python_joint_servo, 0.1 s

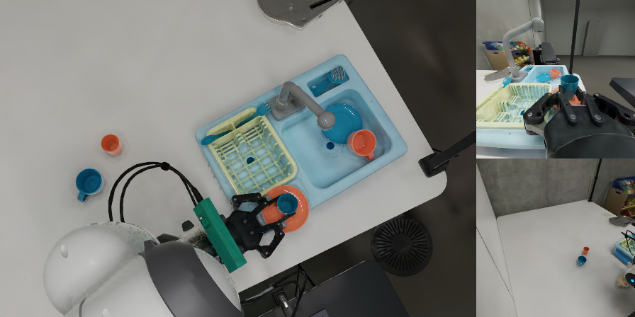R joints 15 45 -6 -137 -84 105 3, 367 -194 134, 7 -98 -19, -100 -7 -1, 36. Camera 284 -49 1097, 22 -11 -97, -45 -89 0
arm.servo_j([0.267, 0.781, -0.106, -2.388, -1.461, 1.838, 0.052])
arm.gripper.move(0.036)

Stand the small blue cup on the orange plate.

arm.servo_j([0.270, 0.786, -0.109, -2.383, -1.455, 1.834, 0.052])
arm.gripper.move(0.000)
